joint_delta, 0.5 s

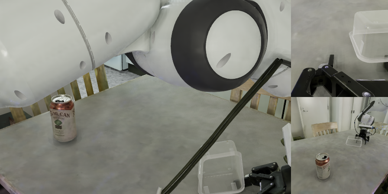R joints -16 70 -14 -64 42 76 21, 536 -86 10, -44 75 -49, 87 49 -2, 83. Camera -35 -377 538, 65 63 -43, 70 -71 0

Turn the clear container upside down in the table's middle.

R500487481506482522477505
